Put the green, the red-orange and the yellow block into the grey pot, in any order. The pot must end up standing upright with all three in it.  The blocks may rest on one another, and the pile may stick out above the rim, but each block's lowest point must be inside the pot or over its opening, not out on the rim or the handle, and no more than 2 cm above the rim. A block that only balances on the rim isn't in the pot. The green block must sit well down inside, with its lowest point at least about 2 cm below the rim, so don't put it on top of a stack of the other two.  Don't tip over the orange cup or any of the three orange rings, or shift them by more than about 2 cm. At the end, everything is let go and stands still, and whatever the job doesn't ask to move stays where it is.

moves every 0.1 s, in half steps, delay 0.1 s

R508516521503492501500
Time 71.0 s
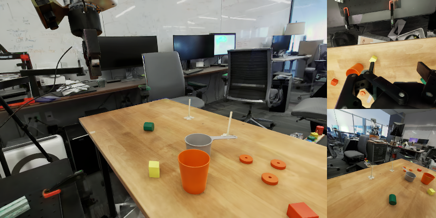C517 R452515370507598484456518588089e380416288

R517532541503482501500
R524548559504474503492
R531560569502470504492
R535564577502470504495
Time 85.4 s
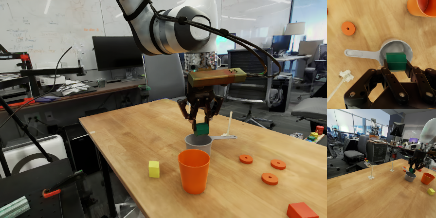C517 R523557378500600501402500482038e450425313

hold
hold
hold
hold
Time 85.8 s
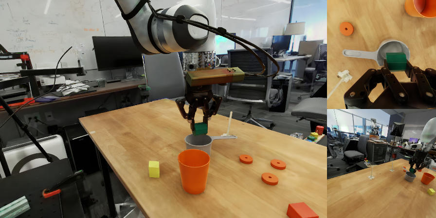C517 R522557377500600500402500482038e450425313

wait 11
R503520507
R503538512
R503562512
R505578511
R507584510
R509580509
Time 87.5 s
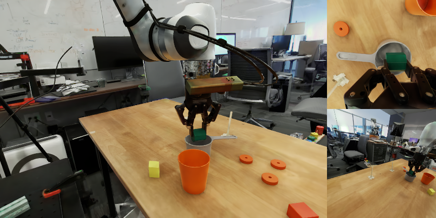C517 R521565378498600500402498483038e453427314

R511562508
R511544508
R512526507
R513514509
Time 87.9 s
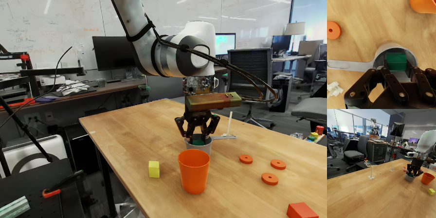C517 R520573378498600501402498483038e457431315

R512508507
R512506507
R512506507497498495514
R512508506497498495505
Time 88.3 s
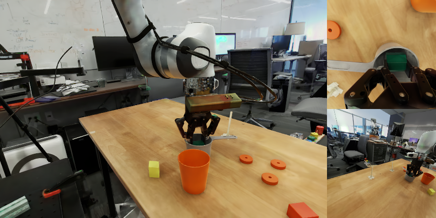C517 R520573378498600501402498483038e458431315

R501494502498498496505
R488480494
R489446492
R489414490
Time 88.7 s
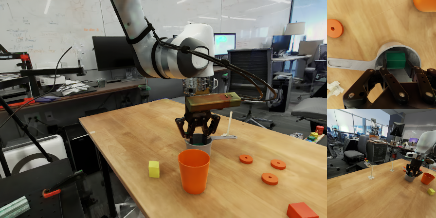C517 R521572379500600500402500482043e456430315

R502414463500502500500
R513428436
R513452425
R515478415499500507500
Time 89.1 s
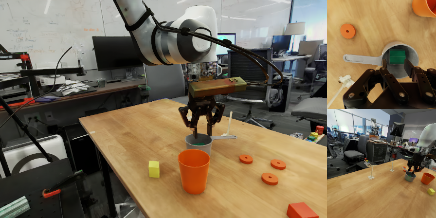C517 R526562374503600500401503484043e453427313

R516492413499500507500
R521498410501502506500
R510496433501500506500
R513498434501500506506
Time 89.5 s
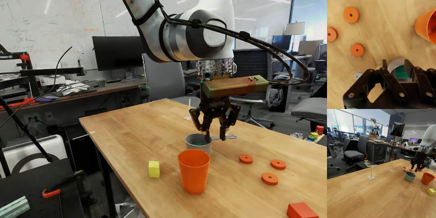C517 R532562363502600500401502486043e453426309

R516498432501500506506
R527500423
R520500439
R526502439503500505500
